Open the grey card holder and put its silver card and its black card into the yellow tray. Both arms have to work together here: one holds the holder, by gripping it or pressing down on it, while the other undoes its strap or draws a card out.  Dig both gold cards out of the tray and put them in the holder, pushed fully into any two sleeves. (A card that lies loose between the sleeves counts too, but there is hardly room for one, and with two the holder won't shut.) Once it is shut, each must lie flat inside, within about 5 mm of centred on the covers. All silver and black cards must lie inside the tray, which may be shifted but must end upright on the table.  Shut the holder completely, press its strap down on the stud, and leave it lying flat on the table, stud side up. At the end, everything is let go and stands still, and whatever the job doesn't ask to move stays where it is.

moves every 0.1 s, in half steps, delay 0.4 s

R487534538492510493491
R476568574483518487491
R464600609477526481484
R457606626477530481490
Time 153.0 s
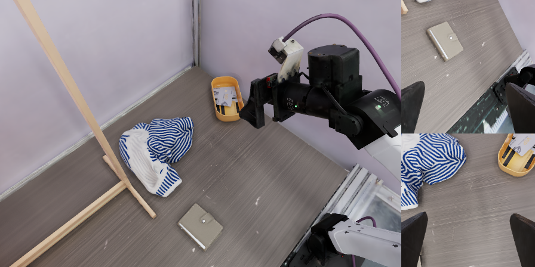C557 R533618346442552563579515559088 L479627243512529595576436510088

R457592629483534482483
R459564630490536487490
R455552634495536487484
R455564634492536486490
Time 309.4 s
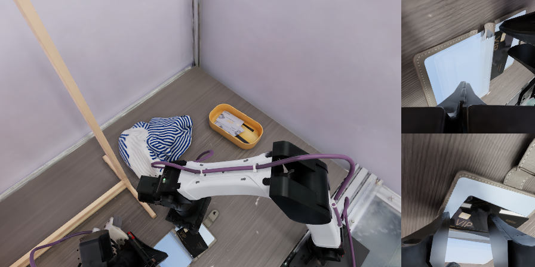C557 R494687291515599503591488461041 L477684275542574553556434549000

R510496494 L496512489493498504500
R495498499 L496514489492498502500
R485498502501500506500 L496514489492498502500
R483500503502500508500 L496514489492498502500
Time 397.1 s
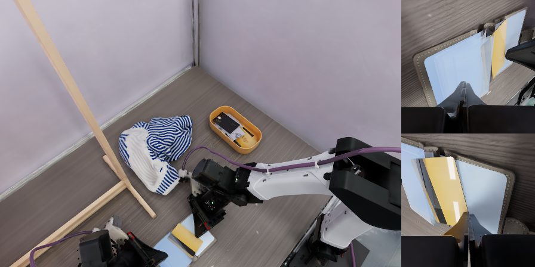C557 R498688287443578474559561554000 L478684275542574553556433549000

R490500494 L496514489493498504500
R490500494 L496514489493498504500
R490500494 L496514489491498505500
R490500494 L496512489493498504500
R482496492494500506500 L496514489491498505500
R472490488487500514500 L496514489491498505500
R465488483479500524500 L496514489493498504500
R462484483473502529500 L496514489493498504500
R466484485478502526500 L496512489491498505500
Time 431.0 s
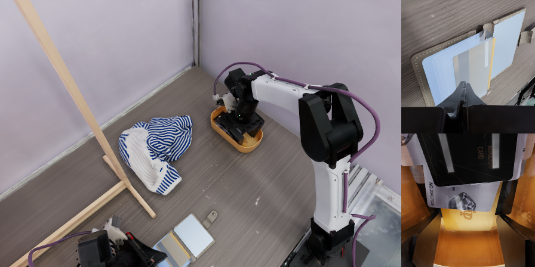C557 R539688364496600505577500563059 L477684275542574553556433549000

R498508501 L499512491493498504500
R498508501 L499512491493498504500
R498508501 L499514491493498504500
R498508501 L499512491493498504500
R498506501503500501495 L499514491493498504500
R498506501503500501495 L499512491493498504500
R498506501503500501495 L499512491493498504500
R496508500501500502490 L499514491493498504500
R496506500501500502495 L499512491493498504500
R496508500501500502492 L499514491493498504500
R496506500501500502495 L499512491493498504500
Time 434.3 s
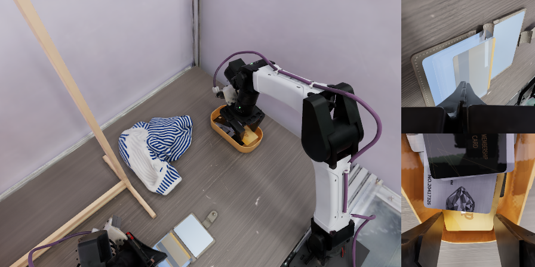C557 R539679366496600504578500563053 L477684275542574553556433549000

R454448393505498501500 L499514491493498504500
R435450351506498503500 L499512491493498504500
R414450335509498504500 L499512491493498504500
R413464342513492506500 L499514491493498504500
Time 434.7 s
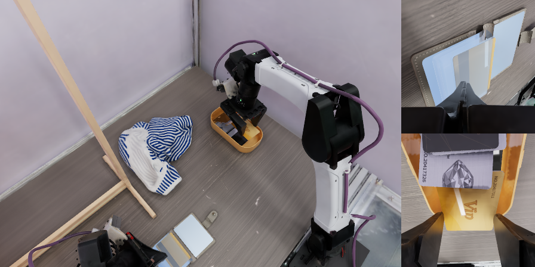C557 R539673365496600503578501563053 L477684275542574553556433549000

R421480352510488506500 L499512491493498504500
R427496353510474506500 L499512491493498504500
R426502356510462506500 L499514491493498504500
R426506356511456507500 L499512491493498504500
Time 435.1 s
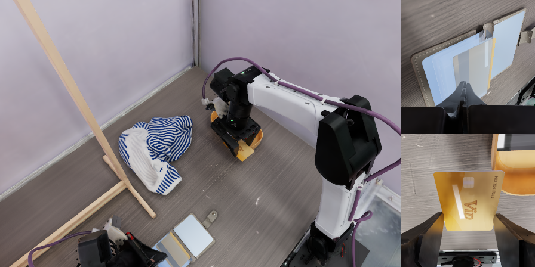C557 R530669342497600501575502566053 L477684275542574553556433549000

R422506358511452507500 L499514491493498504500
R433506384509462508500 L499512491493498504500
R442508411509470508500 L499512491493498504500
R459512450507486505500 L499514491493498504500
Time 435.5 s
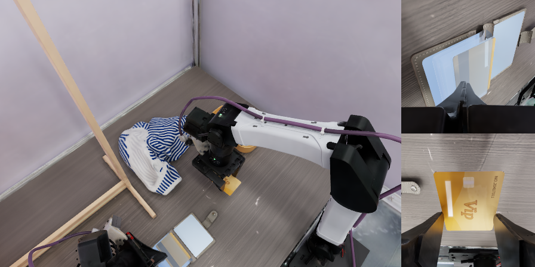C557 R518672317497600500563502578053 L477684275542574553556433549000

R471518473506496503500 L499512491493498504500
R475520484507500500500 L499514491493498504500
R475518484507500500500 L499512491493498504500
R473518481507500500500 L499514491493498504500
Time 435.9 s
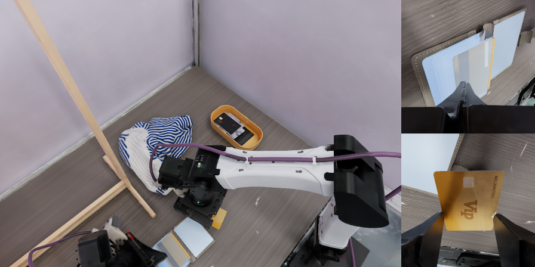C557 R508675296494600500543502590053 L477684275542574553556433549000

R473518481505500501500 L499512491493498504500
R469516483506500503500 L499514491493498504500
R468514484507500505500 L499514491493498504500
R472504488507500505500 L499512491493498504500
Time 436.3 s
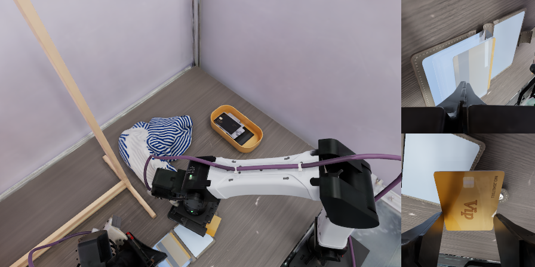C557 R505680292495600501543502590053 L477684275542574553556433549000

R478496494507498505500 L499514491493498504500
R485488502507498505500 L499512491493498504500
R489484504506498503500 L499512491493498504500
R489484504506498503500 L499512491493498504500
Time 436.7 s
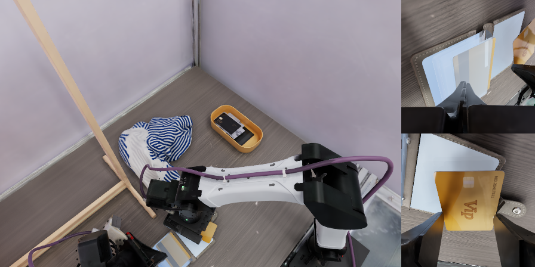C557 R502685289495600501543501590053 L477684275542574553556433549000

R490484503506498503500 L499512491493498504500
R488484503506498503500 L499514491493498504500
R489486502505498504500 L499514491493498504500
R494490501 L499512491493498504500
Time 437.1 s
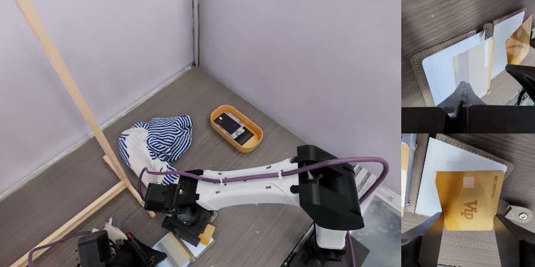C557 R501685289495600501543501590053 L477684275542574553556433549000

R501494502 L499512491493498504500
R503496501 L499514491493498504500
R503496501 L499512491493498504500
R502496499 L499514491493498504500
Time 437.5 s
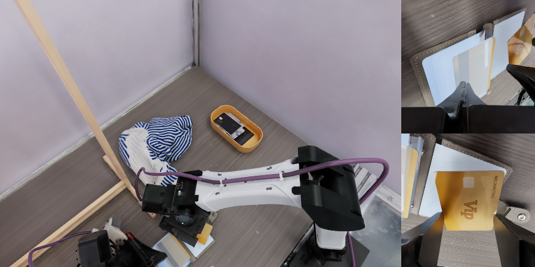C557 R500684289493600503542500591053 L477684275542574553556433549000

R502496499 L499512491493498504500
L499512491493498504500
L499514491493498504500
L499512491493498504500
L499514491493498504500
L499514491493498504500
L499512491493498504500
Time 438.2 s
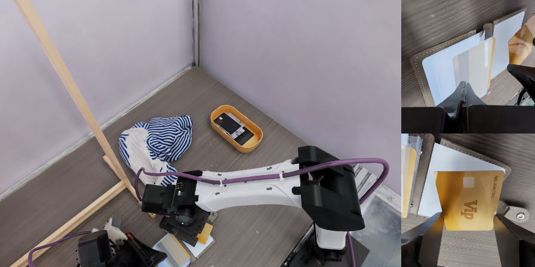C557 R500684289493600504542499591053 L477684275542574553556433549000

L499514491493498504500
R494496497501498495500 L499514491493498504500
R490496494502496487500 L499514491493498504500
R488496491503494485500 L499512491493498504500
R494512490503494482500 L499512491493498504500
R508528491503496477500 L499512491493498504500
R512532493501498478500 L499512491493498504500
R506528494503500485500 L499514491493498504500
R504526495502500487500 L499512491493498504500
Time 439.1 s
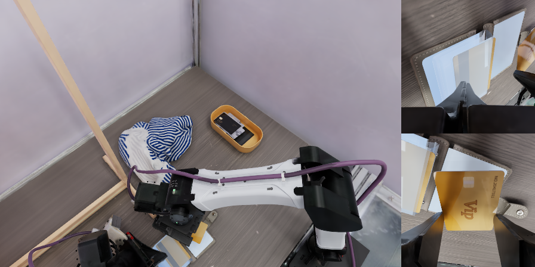C557 R496679289492600505541499591053 L477684275542574553556433549000

R507524496501500490500 L499514491493498504500
R506524499501500490500 L499512491493498504500
R507524500501500490500 L499512491493498504500
R507524500501502490500 L499512491493498504500
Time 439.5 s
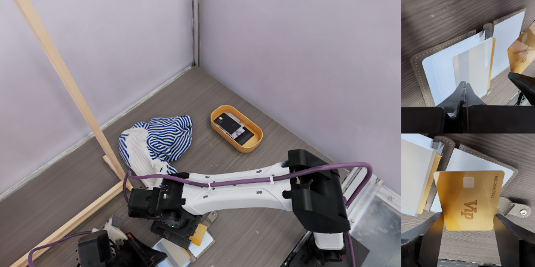C557 R496680288497600505539496592053 L477684275542574553556433549000

R507524500501500490500 L499512491493498504500
R505522501500500493500 L499512491493498504500
R504514500 L499512491493498504500
R502504499 L499514491493498504500
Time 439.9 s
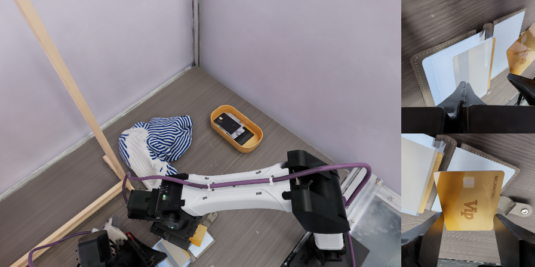C557 R496681287498600505539496592053 L477684275542574553556433549000

L499512491493498504500
L499514491493498504500
L499512491493498504500
L499514491493498504500
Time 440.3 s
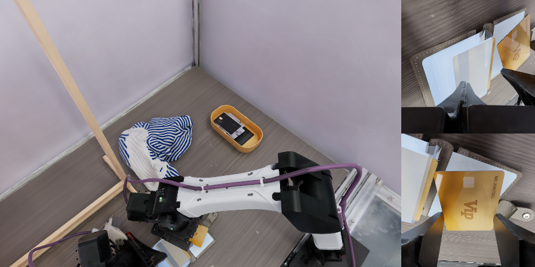C557 R497683287502600506539494592053 L477684275542574553556433549000

R500502500 L499514491493498504500
R500504500 L499512491493498504500
L499514491493498504500
L499514491493498504500
L499514491493498504500
L499514491493498504500
L499512491493498504500
L499512491493498504500
L499514491493498504500
L499514491493498504500
L499514491493498504500
L499512491493498504500
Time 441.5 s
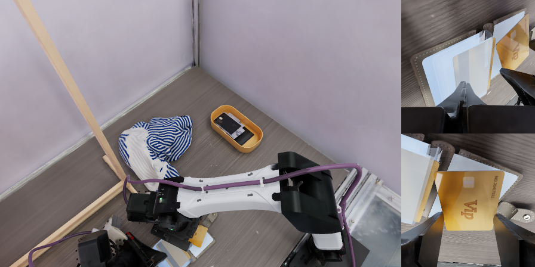C557 R496684287501600506539494592053 L477684275542574553556433549000

R496498498 L499512491493498504500
R495500496 L499514491493498504500
R492500493 L499514491493498504500
R489500493 L499514491493498504500
R486500492 L499512491493498504500
R484500493 L499512491493498504500
R485498495 L499512491493498504500
R486498496 L499514491493498504500
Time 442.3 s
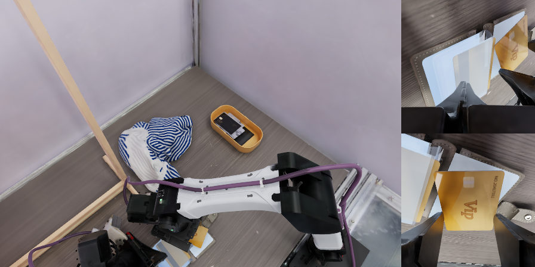C557 R497684287501600506539494592053 L477684275542574553556433549000

R489500497 L499512491493498504500
R489500497 L499512491493498504500
R490500499 L499514491493498504500
R492500498 L499514491493498504500
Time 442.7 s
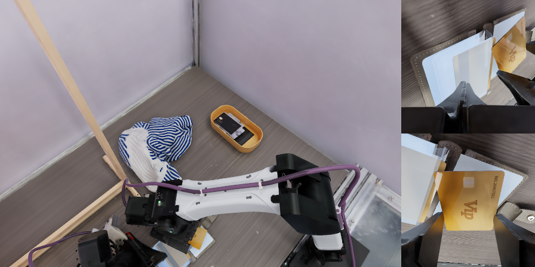C557 R496684286501600506539494592053 L477684275542574553556433549000

R495498499 L499512491493498504500
R495500499 L499512491493498504500
R495500499 L499514491493498504500
R495500499 L499512491493498504500
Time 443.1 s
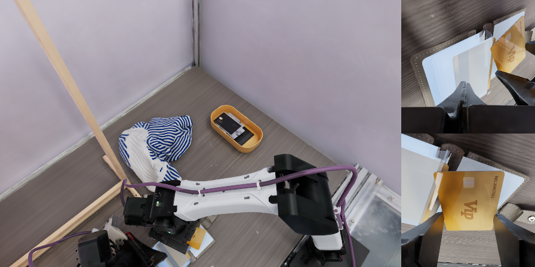C557 R495684286502600506539494592053 L477684275542574553556433549000

R495500499 L499514491493498504500
R496500500 L499512491493498504500
L499512491493498504500
R495500499 L499514491493498504500
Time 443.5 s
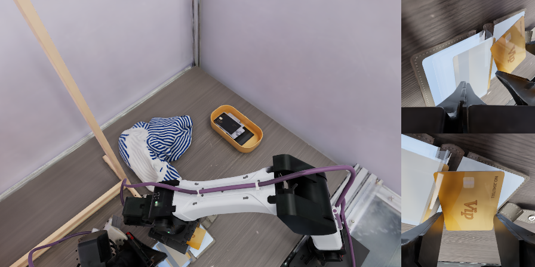C557 R495684286502600506539494592053 L477684275542574553556433549000

R494500497 L498514489493498504500
R492500498 L499512491493498504500
R491500496 L499514491493498504500
R488500495 L499512491493498504500
R488500495 L499514491493498504500
R491500496 L499512491493498504500
R495500499 L499514491493498504500
L499514491493498504500
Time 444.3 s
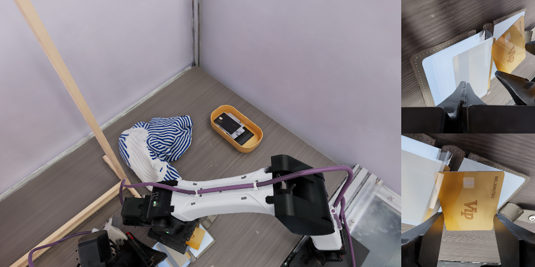C557 R495684286503600506539493592053 L477684275542574553556433549000

L499512491493498504500
L499514491493498504500
L499514491493498504500
L499514491493498504500
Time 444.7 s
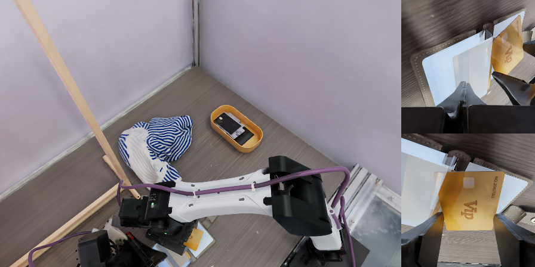C557 R494684285503600506539494592053 L477684275542574553556433549000

L499514491493498504500
R500500500500500500514 L499514491493498504500
L499512491493498504500
R501500502500500500506 L499512491493498504500
R504500502499500498495 L499514491493498504500
R506486503499500498495 L499514491493498504500
R507472505 L499514491493498504500
R518468511498510504495 L499512491493498504500
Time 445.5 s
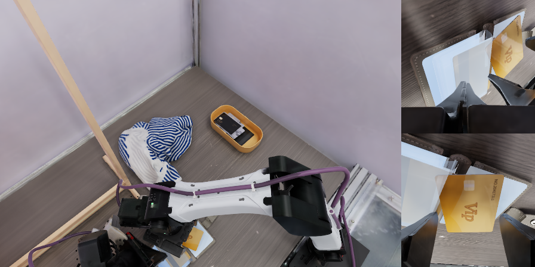C557 R493684286501600506539494592065 L477684275542574553556433549000

R530468515493518508495 L499514491493498504500
R544472521489530518490 L499512491493498504500
R547470526485538527490 L499514491493498504500
R543470531486542536490 L499512491493498504500
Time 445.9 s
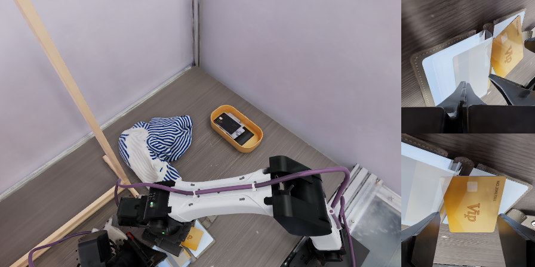C557 R491683285499600506539495592060 L477684275542574553556433549000

R532476528485544539490 L499512491493498504500
R527482523485542539490 L499514491493498504500
R520488519486538536490 L499514491493498504500
R514490517487532530490 L499514491493498504500
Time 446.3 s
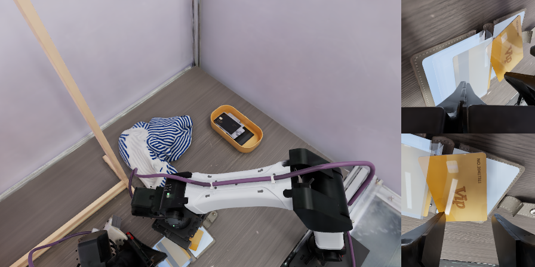C557 R497681287495600501550501587048 L477684275542574553556433549000

R510494513486526529490 L499514491493498504500
R508500509486522529490 L499512491493498504500
R507502505490516522490 L499512491493498504500
R504504502491510517490 L499512491493498504500
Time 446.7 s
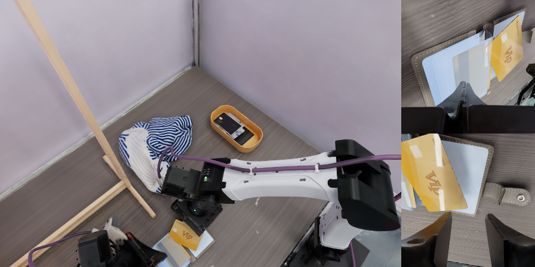C557 R503679291479598498565516574035 L477684275542574553556433549000

R493504500493506516490 L499514491493498504500
R497510499492504514491 L499512491493498504500
R504512500494504510493 L499512491493498504500
R505506501495502507494 L499512491493498504500
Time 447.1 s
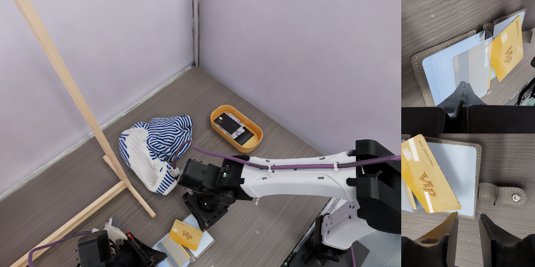C557 R504680292468595495570527566019 L477684275542574553556433549000

R506500503499502505495 L499512491493498504500
R506498503499502505495 L499514491493498504500
R509500504 L499512491493498504500
R512500505 L499514491493498504500
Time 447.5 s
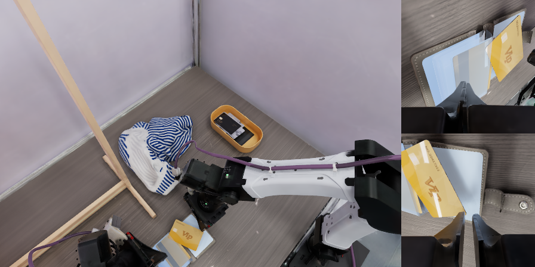C557 R503682291464593493570532564006 L477684275542574553556433549000

R511498503 L499512491493498504500
R505496501 L499512491493498504500
R500494500501500502505 L499512491493498504500
L499512491493498504500
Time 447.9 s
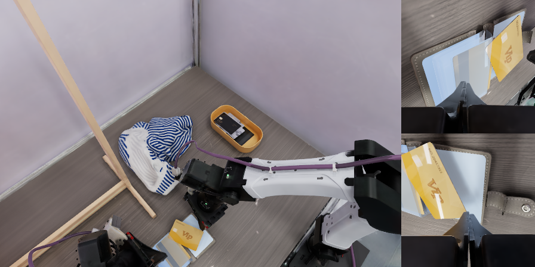C557 R503682291463593492569533564000 L477684275542574553556433549000

L499512491493498504500
L499512491493498504500
L498514489493498504500
L499514491493498504500
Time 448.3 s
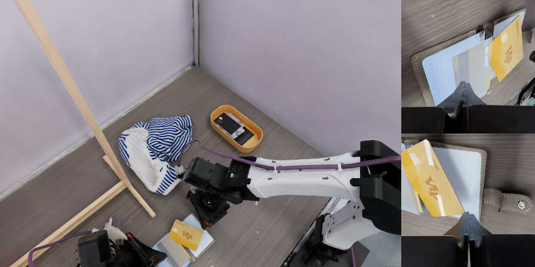C557 R503681292461592493569534563000 L477684275542574553556433549000

L499514491493498504500
L499512491493498504500
L499512491493498504500
L499512491493498504500
L499514491493498504500
R503506505503500494500 L499514491493498504500
R504510511507500489500 L499512491493498504500
R504512514507500489500 L499512491493498504500
R499514514507500489500 L499514491493498504500
R494514513508500493500 L499514491493498504500
R492514509507500496500 L499512491493498504500
R491514508507498496500 L499514491493498504500
R490510506506498499500 L499512491493498504500
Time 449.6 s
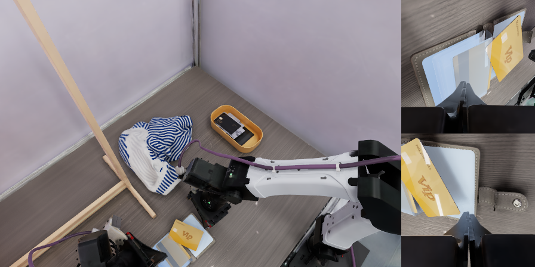C557 R505683292465594494571531563000 L477684275542574553556433549000

R487508505 L499512491493498504500
R487504505 L499512491493498504500
R487504505 L499514491493498504500
R486504504 L499512491493498504500
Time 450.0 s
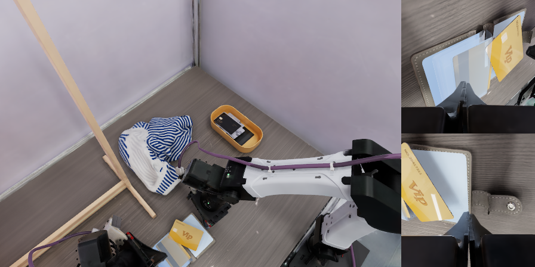C557 R505684293468595495572528563000 L477684275542574553556433549000

R488504503 L499512491493498504500
R489502504 L499514491493498504500
R490498503 L499512491493498504500
R491496505 L499512491493498504500
R493496504 L499514491493498504500
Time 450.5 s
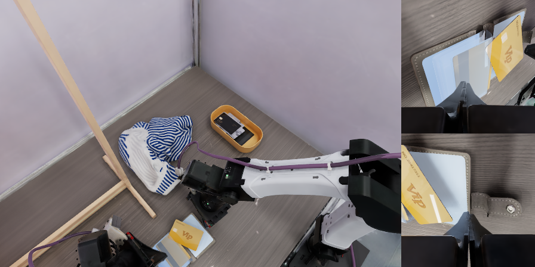C557 R505685293468595496572527563000 L477684275542574553556433549000

R497498502 L499514491493498504500
L499512491493498504500
L499512491493498504500
R495500496 L499512491493498504500
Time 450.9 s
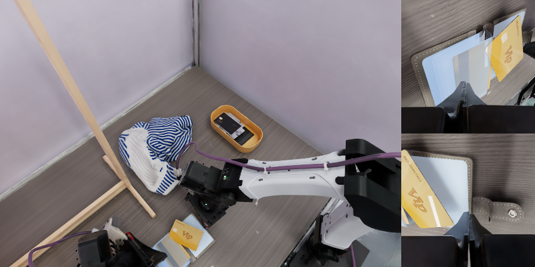C557 R504685293468595497572527564000 L477684275542574553556433549000

R488500491 L499512491493498504500
R483500487 L499514491493498504500
R482502485 L499512491493498504500
R483502487 L499512491493498504500
R482500489 L499512491493498504500
R485500490497506499500 L499512491493498504500
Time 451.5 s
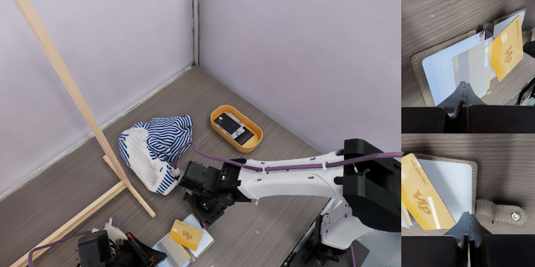C557 R502685293467594497571527566000 L477684275542574553556433549000

R485498490497506499500 L499514491493498504500
R487500489497506499500 L499514491493498504500
R487500489497506499500 L498514489493498504500
R492500491 L499512491493498504500
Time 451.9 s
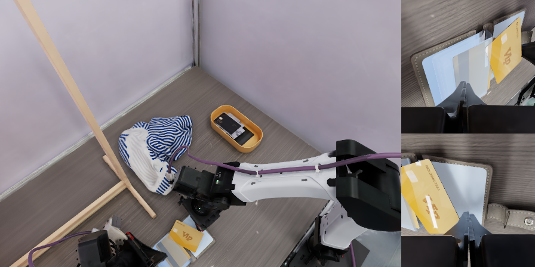C557 R500685291468595497570526567000 L477684275542574553556433549000

R496500493 L499512491493498504500
R498498497 L499512491493498504500
R500498496 L499512491493498504500
L499514491493498504500
